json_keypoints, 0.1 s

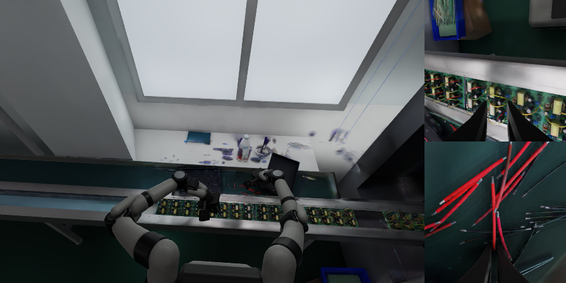R 589 -208 13, 21 13 -97, 81 53 25, 5. L 337 10 155, -26 -51 -82, -1 85 -52, 17. Camera -91 16 1161, 65 4 -76, 6 -100 1
{"right": {"points": [564.5, -223.6, 129.6, 579.2, -214.4, 10.2, 599.6, -201.2, 16.4]}, "left": {"points": [368.3, 71.3, 253.5, 336.8, 26.0, 145.4, 337.1, -5.2, 164.6]}}

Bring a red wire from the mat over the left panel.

{"right": {"points": [564.9, -223.9, 126.6, 579.0, -214.4, 7.2, 599.7, -201.0, 13.4]}, "left": {"points": [368.3, 71.2, 253.6, 336.7, 26.3, 145.3, 337.1, -5.9, 165.1]}}
